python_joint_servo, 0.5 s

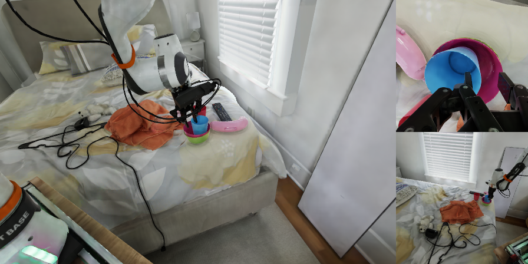R joints -22 36 17 -121 -41 161 -34, 591 -15 96, 15 -6 -99, -88 45 -16, 40. Camera 44 -428 535, 67 47 -58, 52 -85 -9
arm.servo_j([-0.378, 0.632, 0.301, -2.117, -0.718, 2.816, -0.587])
arm.gripper.move(0.040)

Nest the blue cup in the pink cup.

arm.servo_j([-0.363, 0.675, 0.293, -2.084, -0.727, 2.808, -0.585])
arm.gripper.move(0.039)
